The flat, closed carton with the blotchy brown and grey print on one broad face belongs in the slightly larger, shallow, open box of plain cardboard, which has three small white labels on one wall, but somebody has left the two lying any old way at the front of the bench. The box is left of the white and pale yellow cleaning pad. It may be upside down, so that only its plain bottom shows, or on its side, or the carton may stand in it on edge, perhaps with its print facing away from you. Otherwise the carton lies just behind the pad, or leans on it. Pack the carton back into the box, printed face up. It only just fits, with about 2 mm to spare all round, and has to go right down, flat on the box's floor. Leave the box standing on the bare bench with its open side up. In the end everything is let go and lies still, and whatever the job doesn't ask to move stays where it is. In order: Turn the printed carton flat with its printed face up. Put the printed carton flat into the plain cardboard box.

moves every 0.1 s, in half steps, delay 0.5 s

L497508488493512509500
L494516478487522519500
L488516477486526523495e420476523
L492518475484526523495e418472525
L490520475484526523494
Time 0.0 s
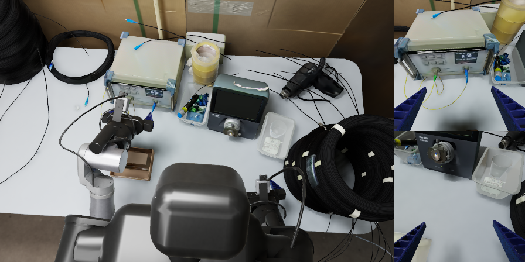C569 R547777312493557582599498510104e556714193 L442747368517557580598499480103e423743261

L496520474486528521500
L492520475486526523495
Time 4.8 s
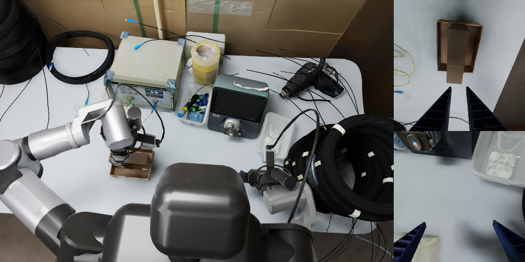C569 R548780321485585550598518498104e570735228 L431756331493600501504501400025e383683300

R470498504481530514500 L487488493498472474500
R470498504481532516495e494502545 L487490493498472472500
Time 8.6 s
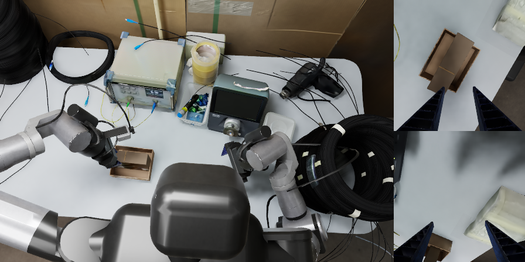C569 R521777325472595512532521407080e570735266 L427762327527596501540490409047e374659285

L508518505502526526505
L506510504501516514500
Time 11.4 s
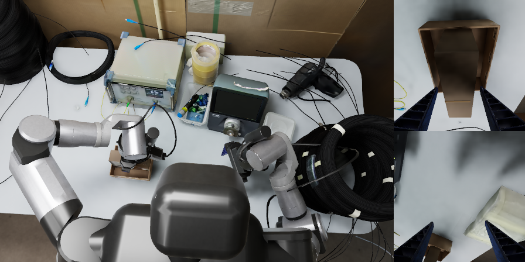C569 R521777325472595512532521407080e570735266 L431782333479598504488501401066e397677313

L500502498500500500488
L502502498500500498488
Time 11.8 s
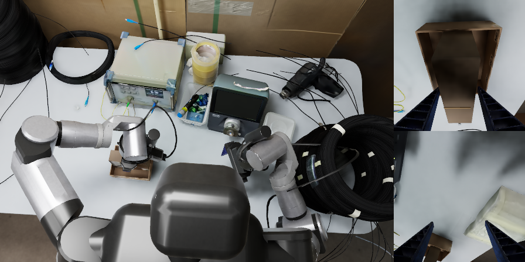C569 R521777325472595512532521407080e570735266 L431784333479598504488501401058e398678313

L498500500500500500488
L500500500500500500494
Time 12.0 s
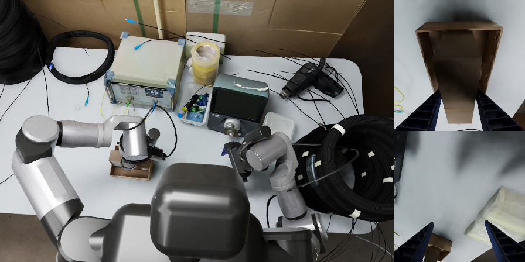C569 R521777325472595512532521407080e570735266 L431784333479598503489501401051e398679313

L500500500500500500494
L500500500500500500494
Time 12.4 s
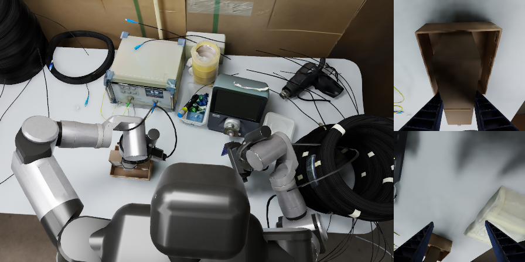C569 R521777325472595512532521407080e570735266 L431784333479598503489501401042e398679313

hold
R488500501495512506495 L502482500
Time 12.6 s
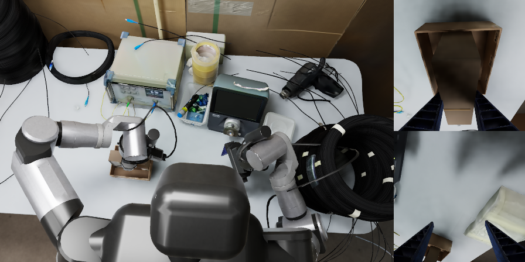C569 R521777325472595512532521407080e570735266 L431784332479598503489501401042e398679313

R478498504487524511495 L502462500
R472498502483528513495e501496510 L504438504
R474498502483528513500e513492511 L504428504
R488500501491516507500 L504452506
R486500501491516507500 L498472506499492490500
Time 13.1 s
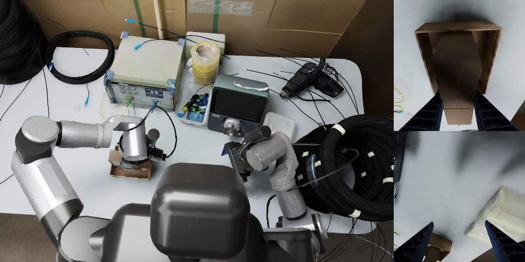C569 R521777325472595512530520407079e570736266 L431784332479598503489501401042e398678313

R478498504487524511500e508494505 L490476501496480480500
R472498504485528513500e513492507 L485476507500474474500
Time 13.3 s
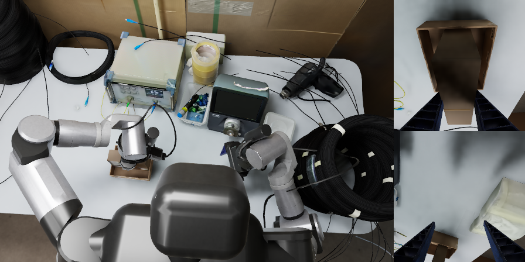C569 R518777325468594510520516403075e569736266 L431780332479598503489500401042e397676313

R478500504485526511500 L487480507498472472500
R484500499491514507500 L486482503496472472500
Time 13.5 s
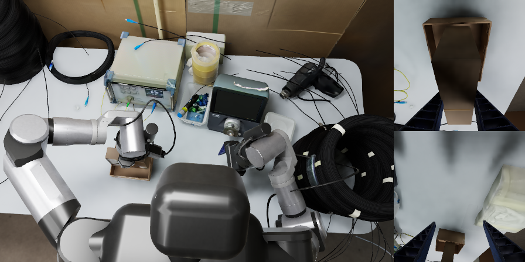C569 R516777325465593508511512401074e570735267 L431773332479598503489501401042e395672312

R494500500496504502500e523488506 L487482507498472474500
Re535480509 L486484503498472474500
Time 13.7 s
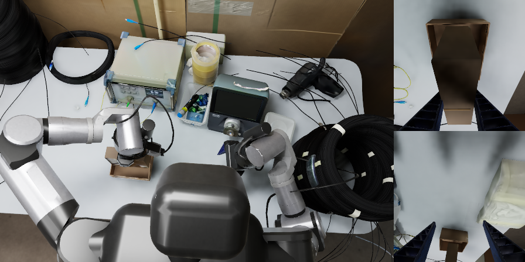C569 R514777326463593507503509400074e570735267 L431771332484599501493500400042e393670309

L486486503498472472500e462496449
L486486503498470472500e466496449
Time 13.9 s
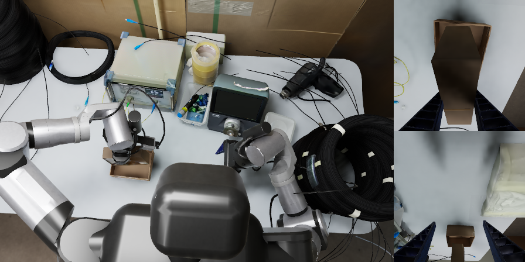C569 R512776326459591506493503400074e571735268 L429768333493600499503499400042e387668305

L486488503498470472500
Re529482506 L486490501498472474500
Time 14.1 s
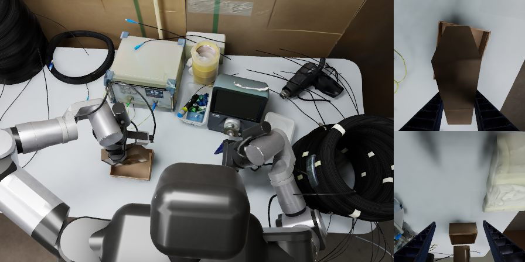C569 R510776326458590505489500401074e571734268 L428767333504600498513497401042e382666300

Re533480507 L484492501498472474500
L488494499498472472500
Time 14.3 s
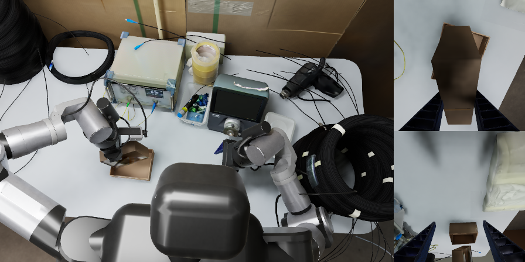C569 R510776326458591505489500401074e574733269 L427765333514599497522494403042e379665295

L488498499496470474500
L488500497496470474500
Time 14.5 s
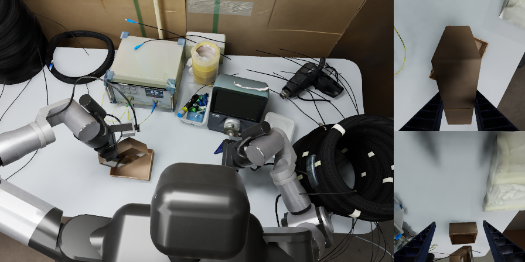C569 R510776326458590505489500401074e575732269 L426764333524597498531490405042e375665290

L488500497498472472500
Re523484506 L486504495496472474500
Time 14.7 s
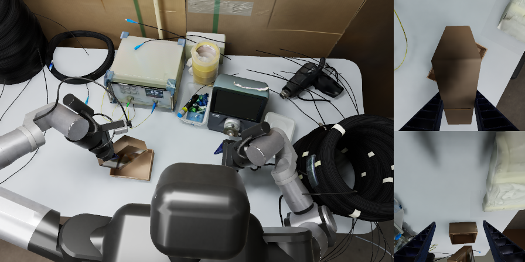C569 R510776326458591505489500401074e576731270 L425763333534594500539486409042e373664285

Re523484506 L488506495496470474500
L491508493496470474500
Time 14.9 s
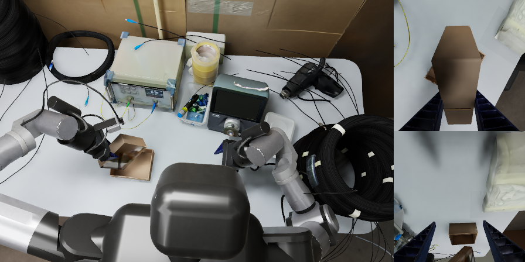C569 R510776326458591505489500401074e577731270 L424762333543590503547481414042e371663282

L489510491496472474500
L493508493498472470500
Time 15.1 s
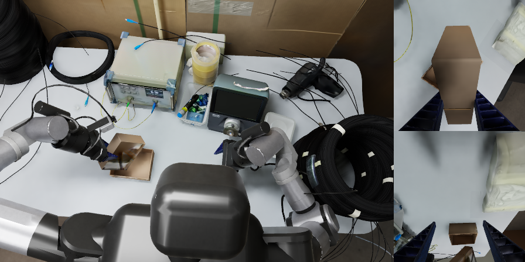C569 R510776326458591505489500401074e578730270 L423762332552585507553474419042e370663279

L493508491497466466500e477584420
L483510489495460464500e482588407
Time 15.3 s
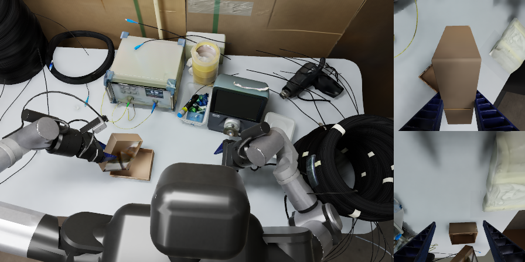C569 R510776326458591505489500401074e579729271 L422762332559580511558468425042e369663276

L477512488495456462500e490588400
Re512490503 L479514486495460466500e501578412
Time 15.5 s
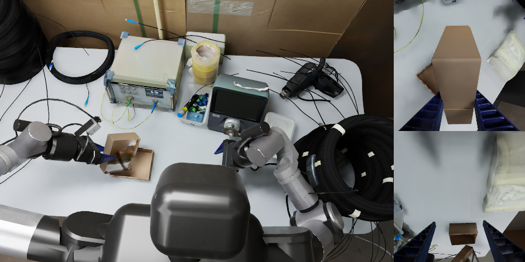C569 R511776326458591505489500401074e580729271 L422763331564575516562462431042e368665274

Re512490503 L493514487496468470500
L499510490498470472500
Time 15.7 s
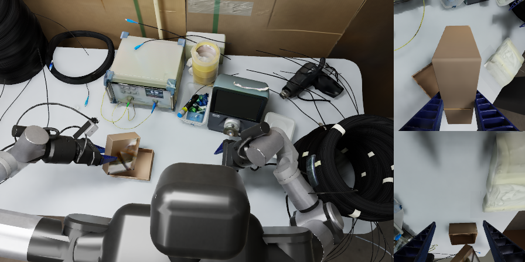C569 R510776326458591504489500401074e580729271 L423763331569570519562457434042e367670270

L499514488498470472500
L501514488498472472500
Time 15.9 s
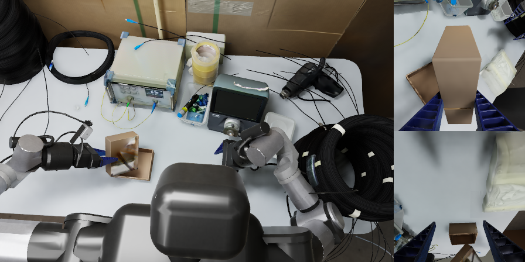C569 R510776326458591505489500401074e580728271 L422764330574562527564448443042e365678262

L503516488496472472500
L505516490496472472500e545572438
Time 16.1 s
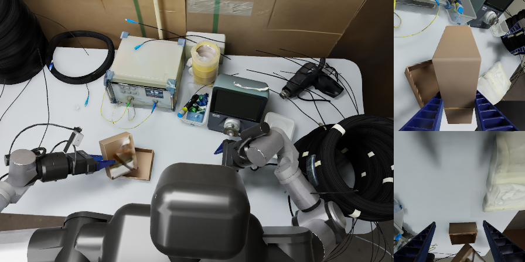C569 R510776326458591505489500401074e581728271 L421766328577553536564440453042e366686253

L505516488498472470500e555574435
L503514490500470470500
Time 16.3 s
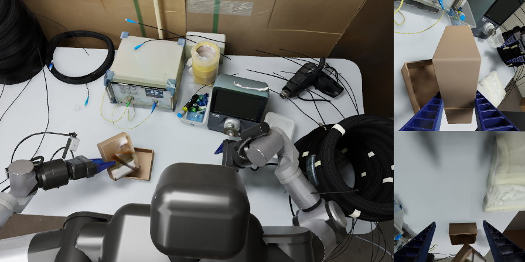C569 R511776326458591505489500401074e581727272 L421767327577548542563435458042e367690249

L503518488498470472500
L505520486496472472500
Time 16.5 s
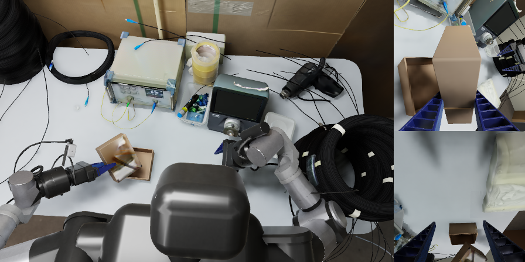C569 R510776326458591505489500401074e581727272 L421769326577539551559426467042e370699241

L507520483496472472500e577558454
L509522483496472472500e587560455
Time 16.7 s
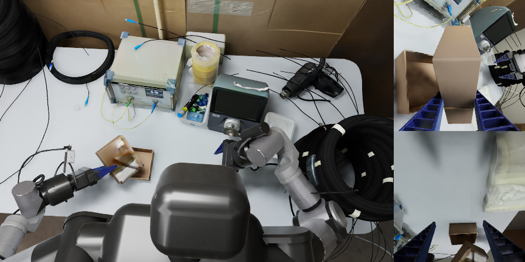C569 R510776326458591505489500401074e581727272 L422771324575532558554420474042e375705235

L503518488498470470500
L505520488498470472500
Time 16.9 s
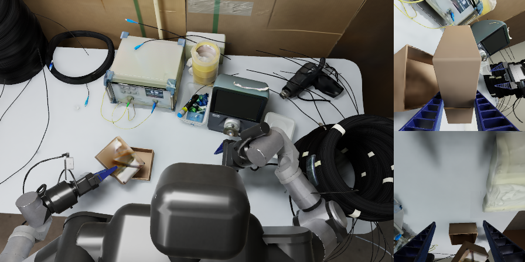C569 R510776326458591505489500401074e581727272 L422773323571525565548415480042e380711230

L509522485498472472500
L511522485498472470500e587538483
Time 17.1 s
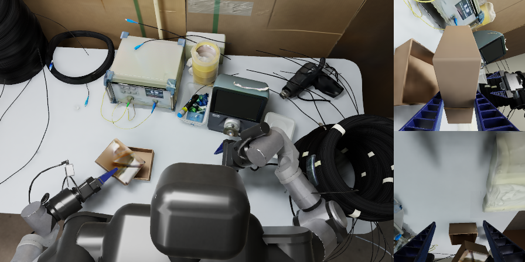C569 R510776326458591505489500401074e581727272 L423775321567519572541410486042e386716226

L509520487498474474500e587534487
L502510496499482482500
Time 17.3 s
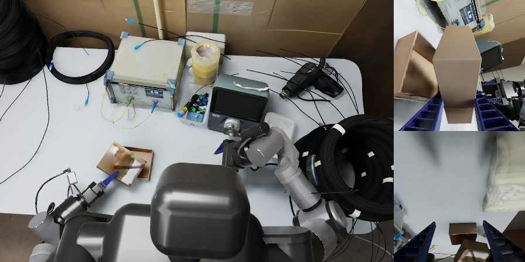C569 R510776326458591505489500401074e581727272 L423777320561514578533406491042e395722222

L500508496499486486500
L504508496499486486500
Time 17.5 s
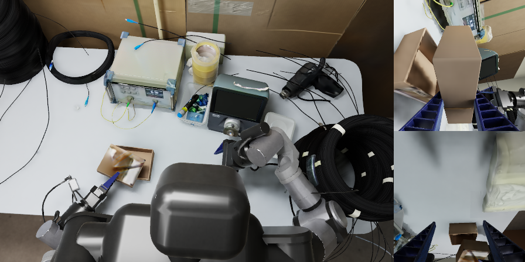C569 R510776326458591505489500401074e581727272 L424779318553509584524403495042e401725219

L507510493499488486500
L505508494499488488500
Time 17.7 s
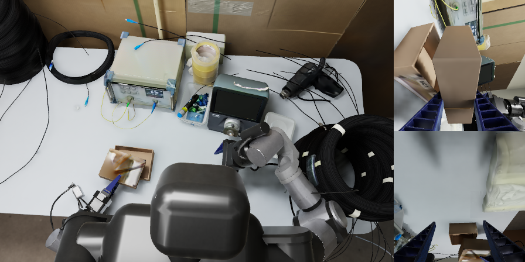C569 R510776326458591505489500401074e581727272 L425782317546505589515401498042e409728218

L504504498499492492500e530508500
L502504500
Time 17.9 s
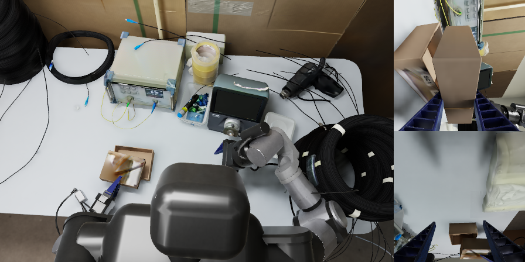C569 R510776326458591505489500401074e581727272 L425783316541503591509400499042e414730217

L496504502
L502504502
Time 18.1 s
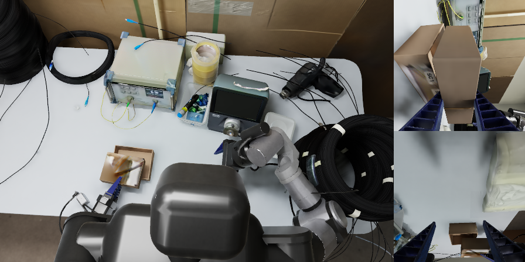C569 R510776326458591505489500401074e581727272 L426784315536502593505400500042e417731217

L502504504
hold
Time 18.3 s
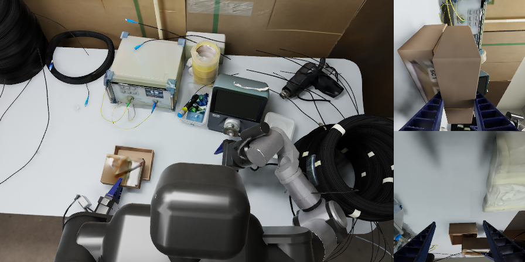C569 R510776326458591505489500401074e581727272 L426785315533501594501400501042e419731217

L500498504
hold
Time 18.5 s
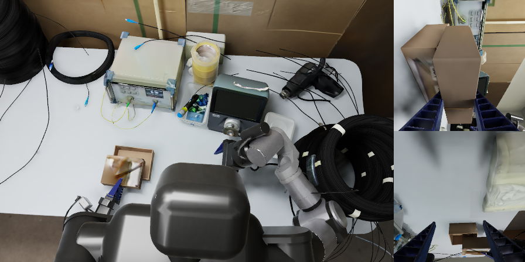C569 R510776326458591505489500401074e581727272 L426786314532501595500400501042e421732217

L500496502
hold
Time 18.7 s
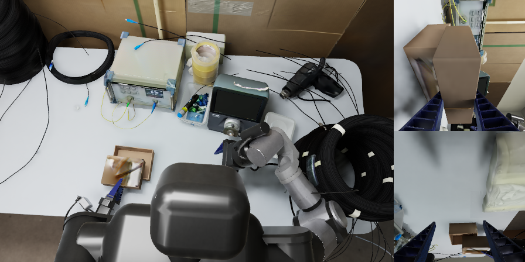C569 R510776326458591505489500401074e581727272 L426787314532501595500400501042e421732217

hold
hold
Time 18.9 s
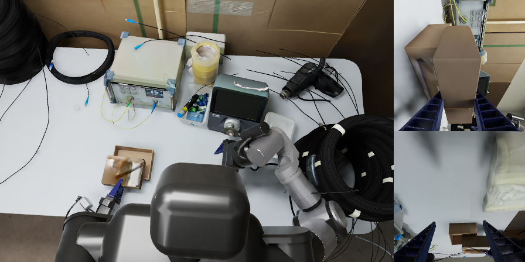C569 R510776326458591505489500401074e581727272 L426787314532501595500400501042e421732218

hold
L500500504
L499500508496500500500
L499500508492500501514
L502500500490500501500
R470500496500500500494 L502502496490500501516
R439502493500500500494 L502504496492502501508
R427500490 L502504498492502501505
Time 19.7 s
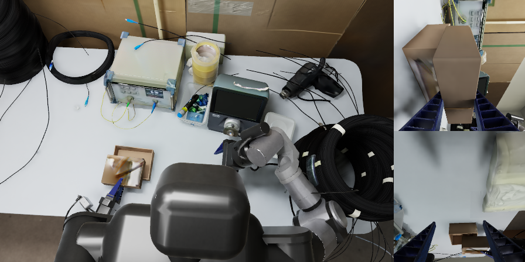C569 R510776326458591505489500401074e581727272 L426787315532501595500400501042e421732218

R433500489 L482504473486500503505
R433500489 L464500449480500504500
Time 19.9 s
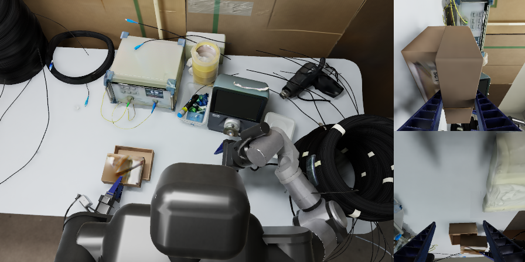C569 R510776326458591505489500401074e581727272 L426786316532504595500400504050e421732217

R431500490 L451502438476500504500
R459500493 L471500462484502503500
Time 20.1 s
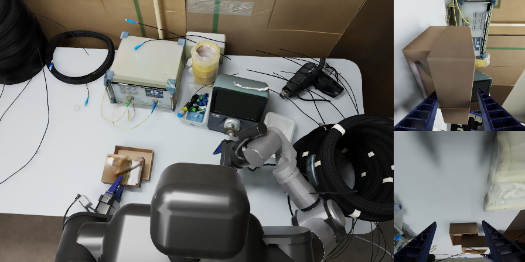C569 R507777326458591505488500401070e580728273 L426786316532506595500400506059e421731215

R457502493 L469502488486506501494
R441504493 L458502503482512497494
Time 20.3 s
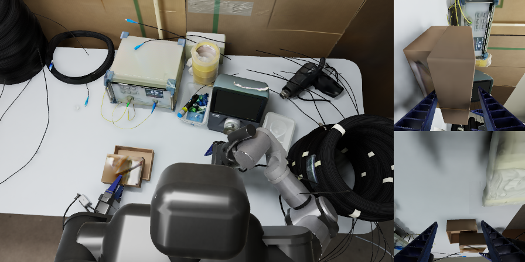C569 R500777325458591505488500401068e575730275 L425786316532509594500400509063e420729213

R429502488 L450502504480512498490e419468515
R433502491 L452500508480512498488
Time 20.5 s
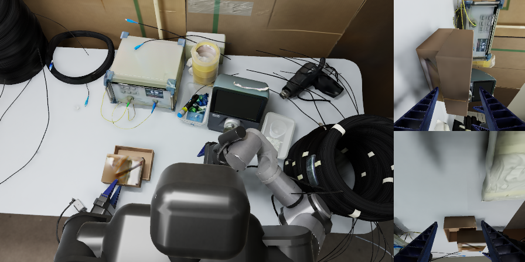C569 R493777324458591505488500401068e571731276 L421786310531516594501401517065e418725209

R431502492 L456502508478512498488
R433502489e462494525 L457502510480512500489
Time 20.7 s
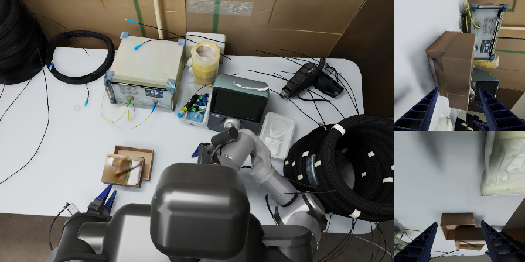C569 R489777324458591505489500401068e568732278 L418786307532521592502402522065e414721207

R433502489500498500495e464490527 L474500524478510500488
R431502494502498500495 L489498537478510500488
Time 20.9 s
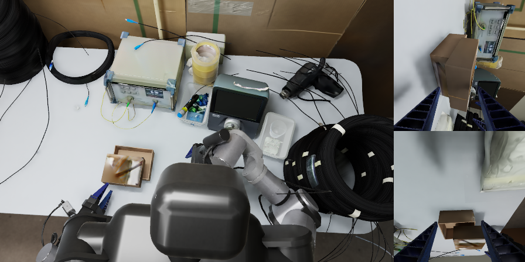C569 R482777323458590505488500401068e564732279 L413786308536527589502404528059e407719208

R435502493 L499494538482510499488
R461502493 L500498522488506499488
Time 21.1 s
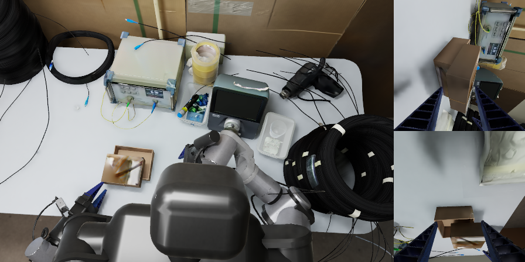C569 R475777322458591505488500401068e559733281 L408786309540533586502406535050e399715210

R469500494e490484525 L504500520490504501488
R468500497e491478533 L504500522488504501488
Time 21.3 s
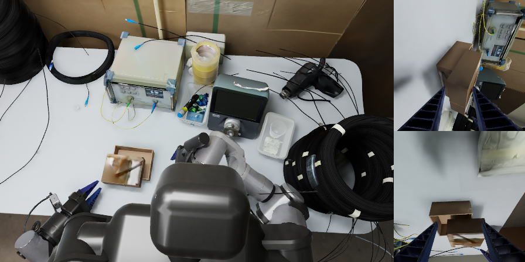C569 R469777321458591505488500401067e555732283 L404786310543539581502409542042e392712213

R470502498 L504496524490506501488
R476504498 L503500518490504501490
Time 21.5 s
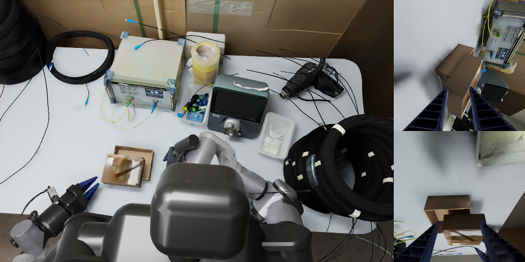C569 R462778321458590505489500401064e550732285 L403785314546544577503413549033e386709217

R478500498 L503502514492502501492
R482500497e498480524 L503500512494502502494e493496513
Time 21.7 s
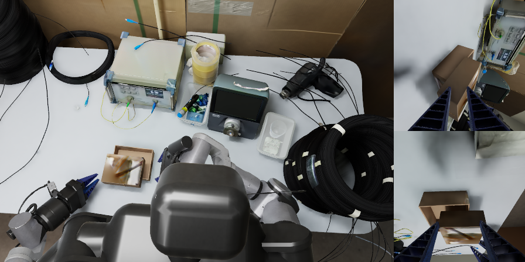C569 R458778320457590505489500401064e548731287 L403785317547547574504415552025e383707220

R484500497e502476528 L501502508494502502495
R492502503 L499498510
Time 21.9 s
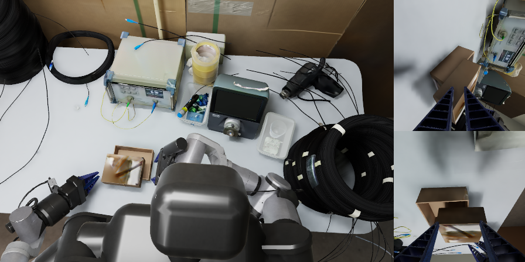C569 R455778320458590505489500401064e547729290 L403784319548550572504417555016e380705223

R490502499 L499500508496502500500
R486500497 L501502508
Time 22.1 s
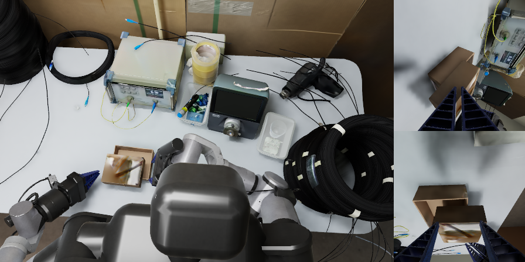C569 R453778320458590505489500401064e545729291 L404784321549552570505418557007e378704225

R488500497e498482520 L498502506496502500504
R494500500e504482520 L498504500
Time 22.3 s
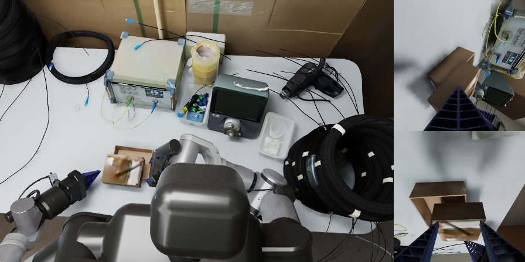C569 R450778319457590505489500401064e545727292 L404784322549554568506420559000e377704227

R502500504 L498504498
L498504498
